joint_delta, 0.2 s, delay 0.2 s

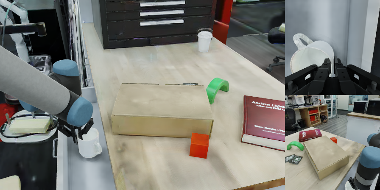R joints -151 -59 110 -140 -90 129, 430 393 -68, 0 0 -100, -98 18 0, 6. Camera 336 -369 574, 36 77 -53, 91 -42 0

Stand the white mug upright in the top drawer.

R497521499478500498494
